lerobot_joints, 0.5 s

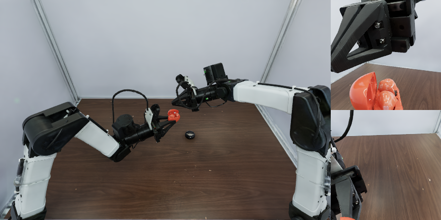R joints 29 112 92 -15 -52 -30, 389 -34 236, 7 93 -36, 100 -7 1, 4. L joints -45 121 54 76 22 0, 335 -20 186, 39 -91 14, -91 -40 -6, 20. Camera -169 2 654, 77 0 -63, 0 -100 0
{"right_j1.pos": 28.9, "right_j2.pos": 112.4, "right_j3.pos": 92.1, "right_j4.pos": -15.3, "right_j5.pos": -51.8, "right_j6.pos": -29.7, "right_grip.pos": 4, "left_j1.pos": -44.6, "left_j2.pos": 120.5, "left_j3.pos": 53.7, "left_j4.pos": 75.7, "left_j5.pos": 22.0, "left_j6.pos": -0.1, "left_grip.pos": 21}

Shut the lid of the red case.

{"right_j1.pos": 29.4, "right_j2.pos": 113.4, "right_j3.pos": 90.5, "right_j4.pos": -15.1, "right_j5.pos": -53.6, "right_j6.pos": -31.0, "right_grip.pos": 3, "left_j1.pos": -44.6, "left_j2.pos": 120.5, "left_j3.pos": 53.7, "left_j4.pos": 75.7, "left_j5.pos": 22.0, "left_j6.pos": -0.1, "left_grip.pos": 10}
